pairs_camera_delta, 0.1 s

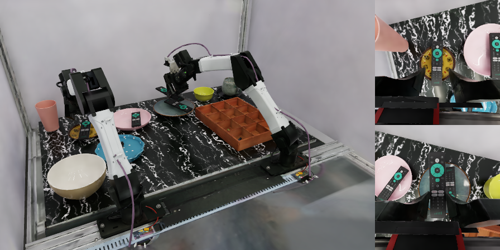R -73 -156 1436, -54 28 79, 73 -32 61, 44. L -456 -40 1262, -17 22 96, 97 -11 20, 65. Camera 705, 0 -86 -51

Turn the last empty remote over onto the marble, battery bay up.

R: position x=+4 y=+36 z=+13 rotation rx=-1.6 ry=+1.6 rz=-3.9 grip=-15 | L: position x=+0 y=+18 z=+8 rotation rx=-1.2 ry=+0.2 rz=-1.3 grip=+1
